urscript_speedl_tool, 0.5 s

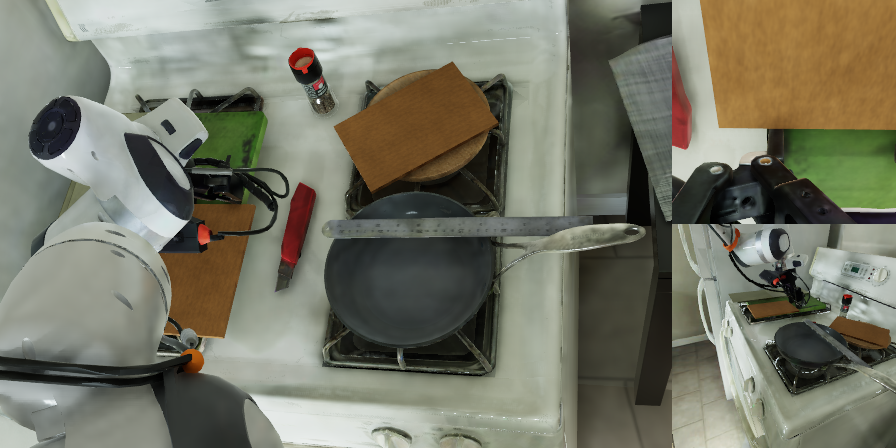R -423 839 562, 6 95 31, -98 0 18, 65. Camera 901, -24 84 49, 96 28 0

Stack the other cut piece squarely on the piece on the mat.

speedl(in_tool([0.001, -0.001, -0.002, 0.00, -0.01, 0.00]), a=5)
rq_move(69)
